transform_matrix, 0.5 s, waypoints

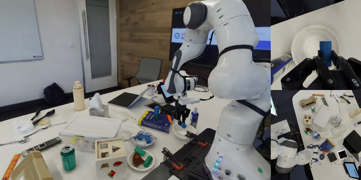R 349 -282 108, -25 8 -96, 39 92 -3, 28. Camera -98 565 661, 69 -64 -34, -67 -74 2
matrix: -0.886 0.389 -0.251 0.349 0.382 0.921 0.077 -0.282 0.261 -0.028 -0.965 0.108; gripper: 0.028

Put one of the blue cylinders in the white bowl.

matrix: -0.882 0.403 -0.243 0.345 0.388 0.915 0.109 -0.289 0.266 0.001 -0.964 0.056; gripper: 0.000
